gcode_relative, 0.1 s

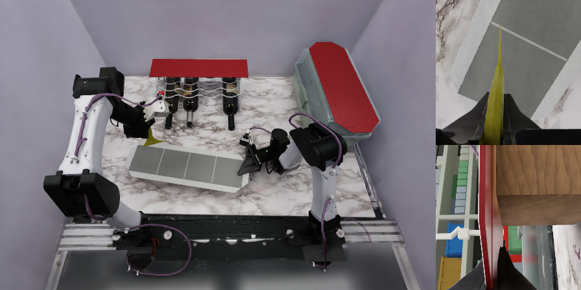R 215 -46 68, -30 95 -1, 1 0 -100, 3. L 290 274 223, 15 -47 -87, -96 -29 -1, 7. Camera -110 43 852, 49 -1 -87, -1 -100 0

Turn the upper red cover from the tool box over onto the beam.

T1 G91 G1 X-0.2 Y-0.3 Z-0.3 A-0.1 B0.2 C0.3 S0.0
T2 G91 G1 X-2.4 Y-10.5 Z-0.4 A0.1 B0.0 C-2.5 S0.0
